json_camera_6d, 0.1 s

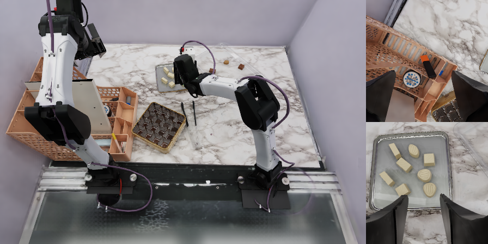R 1 -221 963, -16 -52 84, 99 -11 12, 46. L -354 -238 750, -33 -12 94, 87 -44 25, 86. Camera 839, 0 -48 -88
{"right": {"position": [0.001, -0.221, 0.963], "rotation": [-0.024, -0.846, -0.533, 0.987, -0.106, 0.123], "gripper": 0.046}, "left": {"position": [-0.354, -0.238, 0.750], "rotation": [-0.380, -0.891, -0.247, 0.865, -0.437, 0.246], "gripper": 0.086}}

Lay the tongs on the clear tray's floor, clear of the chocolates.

{"right": {"position": [0.009, -0.182, 0.920], "rotation": [0.012, -0.841, -0.541, 0.982, -0.091, 0.165], "gripper": 0.052}, "left": {"position": [-0.354, -0.238, 0.750], "rotation": [-0.381, -0.891, -0.246, 0.865, -0.438, 0.246], "gripper": 0.086}}
